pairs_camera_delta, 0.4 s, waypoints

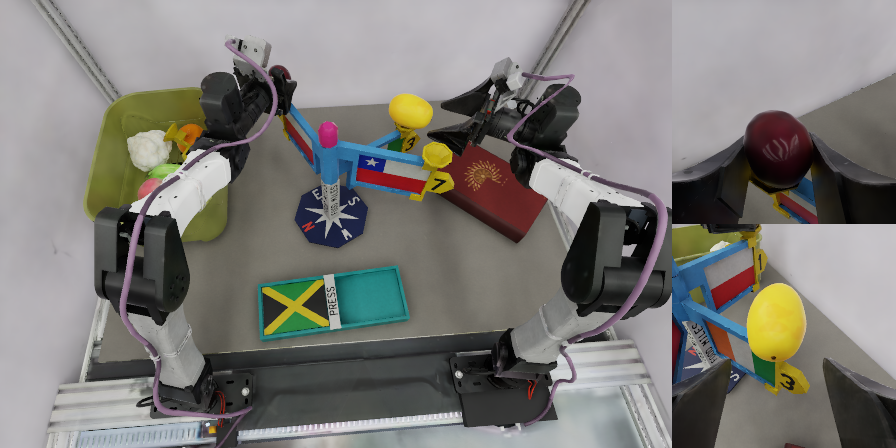R 215 -217 723, -91 -38 19, 42 -81 40, 83. L -115 -306 749, 42 -81 40, 91 37 -19, 48. Camera 816, -1 -45 -89

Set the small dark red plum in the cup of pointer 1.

R: rotation rx=+0.2 ry=+0.0 rz=+0.0 grip=+1 | L: grip=+39
